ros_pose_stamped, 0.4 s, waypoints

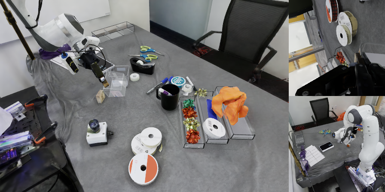R 447 -133 150, 3 -89 -45, 22 45 -87, 3. Camera 267 -716 612, 39 62 -68, 82 -58 -5
pose: {position: {x: 0.4474, y: -0.1325, z: 0.1499}, orientation: {x: 0.084, y: 0.847, z: -0.520, w: 0.071}}
gripper: {position: 0.0027}

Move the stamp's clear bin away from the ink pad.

pose: {position: {x: 0.4831, y: -0.1670, z: 0.1593}, orientation: {x: -0.133, y: 0.902, z: -0.409, w: -0.020}}
gripper: {position: 0.0005}
